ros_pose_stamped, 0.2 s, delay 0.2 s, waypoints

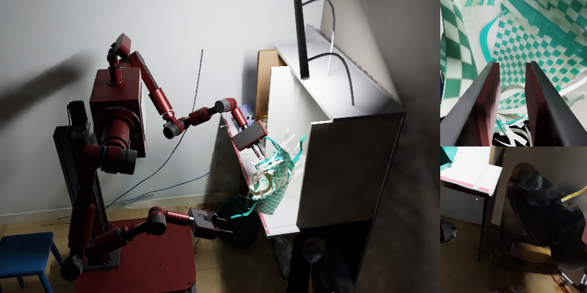R 389 -418 114, 92 0 -39, 11 -96 27, 92. L 611 -36 173, 41 -65 -64, 78 -12 61, 17. Camera 208 -1553 1291, 11 82 -56, 99 -14 0
right_pose: {position: {x: 0.3891, y: -0.4181, z: 0.1140}, orientation: {x: 0.823, y: 0.124, z: 0.548, w: 0.082}}
right_gripper: {position: 0.0916}
left_pose: {position: {x: 0.6114, y: -0.0362, z: 0.1727}, orientation: {x: 0.748, y: 0.512, z: -0.018, w: 0.423}}
left_gripper: {position: 0.0171}

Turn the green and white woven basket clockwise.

right_pose: {position: {x: 0.3887, y: -0.4152, z: 0.1155}, orientation: {x: 0.823, y: 0.124, z: 0.549, w: 0.082}}
left_pose: {position: {x: 0.6042, y: -0.0287, z: 0.1690}, orientation: {x: 0.721, y: 0.543, z: -0.009, w: 0.431}}
left_gripper: {position: 0.0159}
